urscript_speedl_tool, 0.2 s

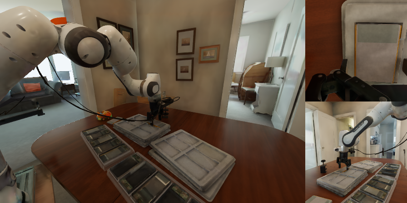R 18 393 789, 5 100 5, -65 7 -76, 88. Camera 438, 0 29 96, 100 2 0

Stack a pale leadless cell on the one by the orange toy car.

speedl(in_tool([0.002, 0.005, -0.002, -0.01, 0.01, 0.00]), a=5)
rq_move(116)
